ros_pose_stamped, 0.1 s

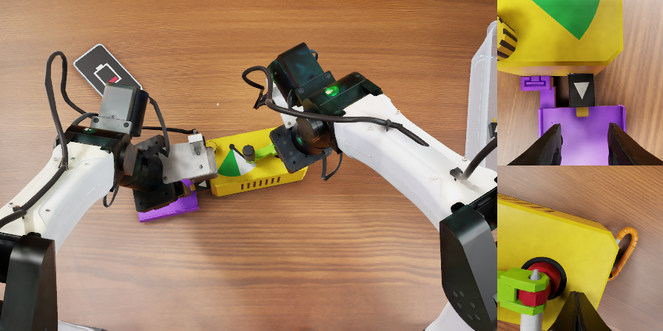R 318 -59 80, 15 11 -98, 46 -89 -2, 0. L 271 126 51, 9 -44 -89, -98 -21 1, 28. Camera 19 35 906, 31 -2 -95, -1 -100 1
right_pose: {position: {x: 0.3175, y: -0.0589, z: 0.0797}, orientation: {x: -0.967, y: -0.235, z: -0.088, w: 0.034}}
right_gripper: {position: 0.0000}
left_pose: {position: {x: 0.2710, y: 0.1259, z: 0.0514}, orientation: {x: 0.757, y: -0.611, z: 0.177, w: 0.149}}
left_gripper: {position: 0.0282}

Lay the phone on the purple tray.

right_pose: {position: {x: 0.3043, y: -0.0701, z: 0.0554}, orientation: {x: -0.971, y: -0.233, z: -0.048, w: 0.011}}
left_pose: {position: {x: 0.2707, y: 0.1250, z: 0.0572}, orientation: {x: 0.752, y: -0.615, z: 0.182, w: 0.150}}
left_gripper: {position: 0.0275}
